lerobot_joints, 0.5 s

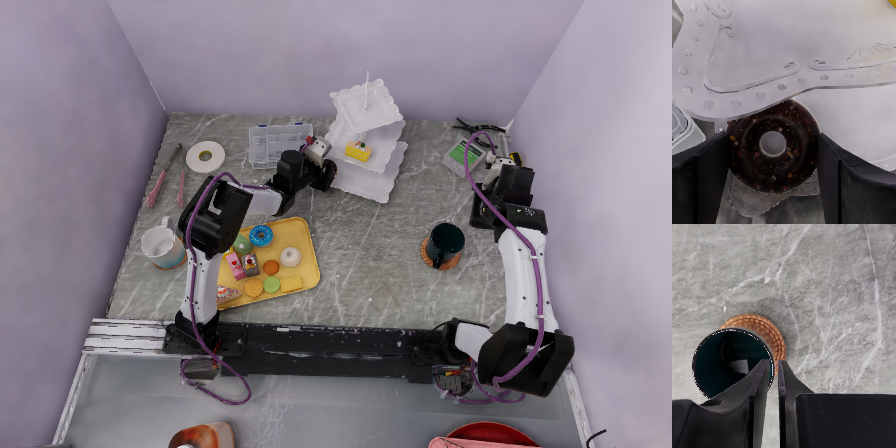R joints -10 67 59 -42 -4 -5, 292 -347 172, 64 -4 -77, -5 -100 0, 10. L joints -26 124 68 37 10 3, 502 31 52, 76 -56 -32, -59 -81 1, 60. Camera -161 -13 972, 46 1 -89, 4 -100 1
{"right_j1.pos": -9.6, "right_j2.pos": 67.3, "right_j3.pos": 58.7, "right_j4.pos": -42.4, "right_j5.pos": -3.9, "right_j6.pos": -5.4, "right_grip.pos": 11, "left_j1.pos": -25.9, "left_j2.pos": 124.2, "left_j3.pos": 67.7, "left_j4.pos": 37.4, "left_j5.pos": 9.8, "left_j6.pos": 2.8, "left_grip.pos": 66}

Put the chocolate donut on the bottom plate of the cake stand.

{"right_j1.pos": -9.6, "right_j2.pos": 67.3, "right_j3.pos": 58.7, "right_j4.pos": -42.4, "right_j5.pos": -3.9, "right_j6.pos": -5.4, "right_grip.pos": 11, "left_j1.pos": -26.3, "left_j2.pos": 126.5, "left_j3.pos": 68.1, "left_j4.pos": 41.3, "left_j5.pos": 10.9, "left_j6.pos": 3.3, "left_grip.pos": 91}
